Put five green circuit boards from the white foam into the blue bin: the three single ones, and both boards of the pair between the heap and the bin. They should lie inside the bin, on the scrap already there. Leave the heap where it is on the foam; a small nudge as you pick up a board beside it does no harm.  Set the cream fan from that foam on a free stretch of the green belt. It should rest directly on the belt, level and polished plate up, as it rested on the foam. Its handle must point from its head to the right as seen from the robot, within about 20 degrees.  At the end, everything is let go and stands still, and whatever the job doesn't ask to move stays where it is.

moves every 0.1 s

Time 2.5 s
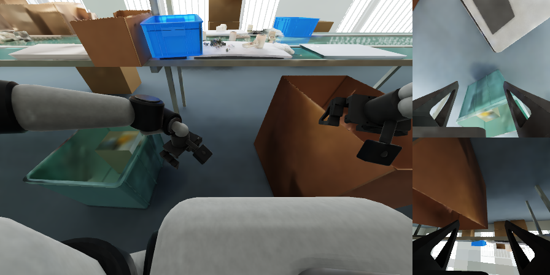C546 R591556318516582555404499530089e614557227 L477597315500600499440499420089e418505260

R512468500501505500500 L501462502501506501500
R508475499498503499500 L500477497499505500500
R511469500500504499500 L501466499500507500500
R509476499498504499500 L500475500500505500500
R511470500500505500500 L501466500500507500500
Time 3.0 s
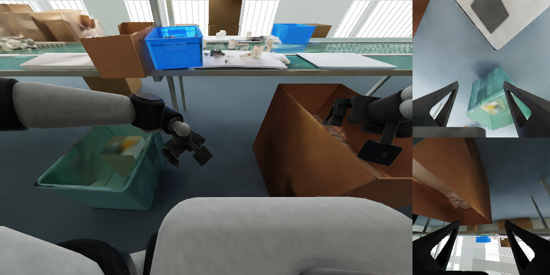C546 R598557314520582554406499535089e617557223 L482596312500600499432499427089e422504257

R509477499498504499500 L500474500500505500500e504465504
R511469499498505499500 L501466499500506500500e504462499
R513462501502505500500 L503455500501509500500
R510469500499505499500 L504463502501507500500
R512468500501505500500 L501463501500507500500
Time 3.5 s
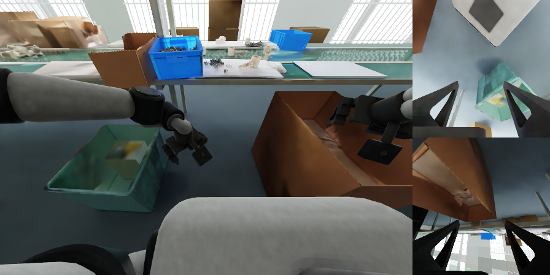C546 R599557321523582553409499542089e613557228 L480593319500600500423500437089e420502264

R508475498497504499500 L501476497499505500500
R511470500500504500500 L500466499500507500500
R508476499497504500500 L499474500500504500500
R510469500500504500500 L501466500500506500500
R509477499498504499500 L500475501500504500500
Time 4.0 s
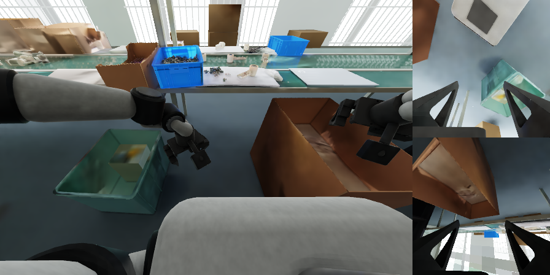C547 R608556320525582552411499545089e620556226 L487592315500600499417499444089e427500261

R511469499498505499500 L502466500500507500500
R514462500502506500500 L503455500500510500500
R510469499499505499500 L502466500500507500500
R512467500501505500500 L500463502501506500500
R508475499498504499500 L499477498499504500500e503467504
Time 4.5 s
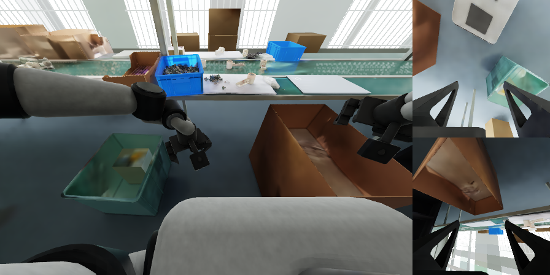C546 R609562320529581550415499552089e616561225 L486595316500600499410499457089e423504264

R511470500500504500500 L502466499500507500500e504464502
R508477498498504500500 L502474500500505500500
R510468498498505499500 L503463502501507500500
R514462500502505500500 L503455500500510500500
R511469499498505500500 L502465500500507500500
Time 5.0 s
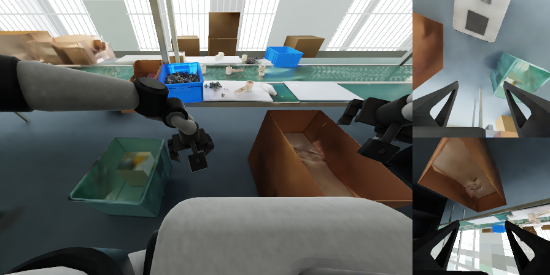C546 R612560318532581548418498558089e614559223 L487590314499600500404499470089e423501264

R512468500500505500500 L500463502501506500500
R507475499497504499500 L500477499499505500500
R510470500500504499500 L502466500500507500500
R508477498497504499500 L502475501500505499500
R510470499500504500500 L503465500500507499500
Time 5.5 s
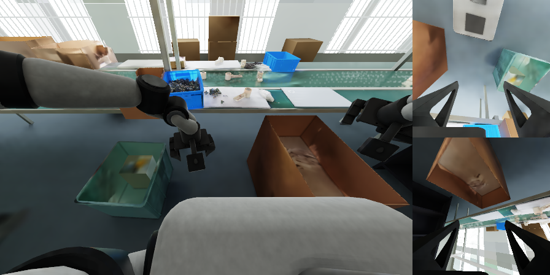C546 R615564320535581546421499562089e614562224 L487593314499600500402499480089e424503266

R508477498498504500500 L501474500500505499500
R510469499498505499500 L502465500500507500500
R514462500502506500500 L504456499500509500500
R510469499499505500500 L503466500500507500500
R512468500500505499500 L502463501500507500500
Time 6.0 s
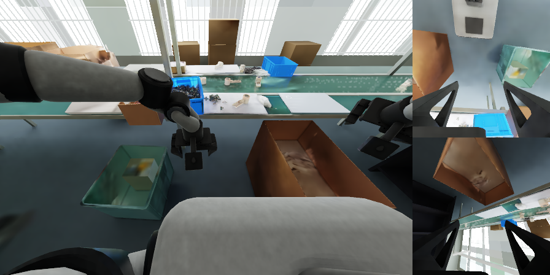C546 R621562319539581544427498568089e615561222 L491589314499600501400499494089e426501267

R507475499498504499500 L500476499499505500500
R510470499500504500500 L502466500500507500500
R507477498497503500500 L502475500500505499500
R505485498498502499500 L501485500
R504494498 L500494500
